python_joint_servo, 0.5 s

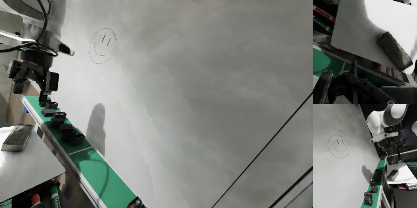R joints 5 -36 14 -163 -4 122 0, 295 50 246, -5 -21 -98, -31 93 -19, 89. Camera 92 -425 511, 91 34 -23, 41 -79 45
arm.servo_j([0.080, -0.620, 0.236, -2.841, -0.079, 2.123, 0.000])
arm.gripper.move(0.089)

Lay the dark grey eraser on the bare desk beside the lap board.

arm.servo_j([0.124, -0.097, 0.269, -2.717, -0.271, 2.284, -0.352])
